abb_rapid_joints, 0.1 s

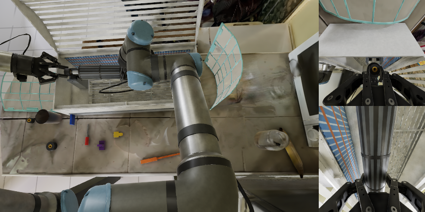R joints 94 -64 95 -122 -66 92, 610 -20 115, -2 39 -92, -100 -4 0, 64. L joints -65 -113 -98 -87 42 -55, 599 220 154, 4 -79 -61, 100 5 0, 34. Camera 295 -217 852, 21 4 -98, 0 -100 -5
T_ROB_R: MoveAbsJ [94.0,-64.1,94.8,-122.4,-65.6,92.2], vmax, fine, tool0;
T_ROB_R: g_MoveTo 64.5;
T_ROB_L: MoveAbsJ [-64.8,-113.4,-98.0,-87.3,42.1,-54.5], vmax, fine, tool0;
T_ROB_L: g_MoveTo 33.8;

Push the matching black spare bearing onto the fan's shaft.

T_ROB_R: g_MoveTo 24.8;
T_ROB_L: MoveAbsJ [-65.1,-113.2,-98.2,-87.0,41.9,-54.8], vmax, fine, tool0;
T_ROB_L: g_MoveTo 0.2;
